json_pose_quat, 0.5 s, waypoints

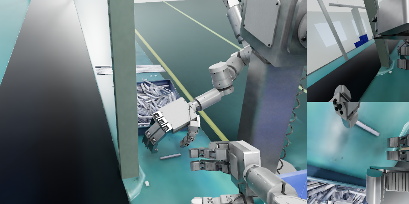R 385 87 52, 6 -13 -99, -100 3 -7, 83, tips -59 -47 147, -84 -141 146, -59 -160 143, -5 -90 64. L 368 430 209, 94 1 -33, 1 -100 1, 128, tips -61 48 147, -94 190 126, -73 218 119, -11 105 32. Camera 510 944 710, -7 -87 -49, -100 8 0
{"right": {"position": [0.385, 0.087, 0.052], "rotation": [0.023, 0.693, -0.718, 0.069], "gripper": 0.083, "thumb": [-0.059, -0.047, 0.147], "index": [-0.084, -0.141, 0.146], "middle": [-0.059, -0.160, 0.143], "ring": [-0.005, -0.090, 0.064]}, "left": {"position": [0.368, 0.430, 0.209], "rotation": [0.000, -0.815, -0.005, -0.579], "gripper": 0.128, "thumb": [-0.061, 0.048, 0.147], "index": [-0.094, 0.190, 0.126], "middle": [-0.073, 0.218, 0.119], "ring": [-0.011, 0.105, 0.032]}}

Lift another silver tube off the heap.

{"right": {"position": [0.380, 0.007, 0.110], "rotation": [-0.130, 0.809, -0.528, 0.223], "gripper": 0.093, "thumb": [-0.059, -0.044, 0.148], "index": [-0.086, -0.145, 0.147], "middle": [-0.062, -0.164, 0.144], "ring": [-0.006, -0.090, 0.064]}, "left": {"position": [0.368, 0.430, 0.208], "thumb": [-0.062, 0.047, 0.147], "middle": [-0.074, 0.219, 0.119]}}
